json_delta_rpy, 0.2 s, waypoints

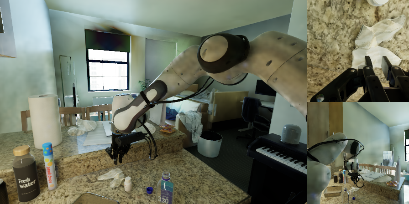R 669 277 95, 6 6 -100, -26 96 4, 23. Camera -4 465 539, 85 -49 -19, -49 -87 3

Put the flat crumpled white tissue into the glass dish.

{"arm": {"position": {"x": 29.4, "y": -14.2, "z": -10.0}, "rotation": {"roll": 1.0, "pitch": 0.8, "yaw": 0.4}, "grip": 0.33}}
